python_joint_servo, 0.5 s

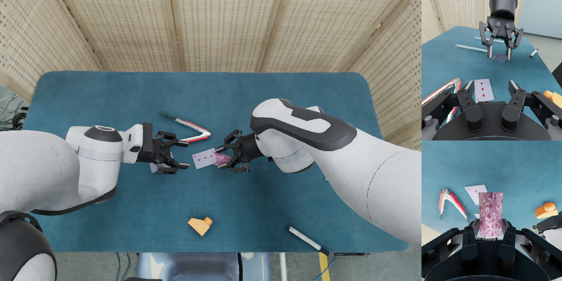R joints -23 22 33 -129 51 134 0, 489 -32 112, -13 71 -70, -98 -21 -3, 44. L joints 0 20 3 -134 -81 116 98, 492 88 110, 10 -87 -47, -98 -17 12, 66. Camera 248 2 856, 37 1 -93, 6 -100 2
right.servo_j([-0.397, 0.385, 0.578, -2.251, 0.882, 2.330, 0.008])
right.gripper.move(0.044)
left.servo_j([0.001, 0.353, 0.049, -2.336, -1.407, 2.023, 1.712])
left.gripper.move(0.066)

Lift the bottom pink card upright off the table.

right.servo_j([-0.538, 0.530, 0.683, -2.208, 1.210, 2.076, -0.224])
left.servo_j([0.162, 0.465, 0.064, -2.293, -1.408, 1.637, 1.935])
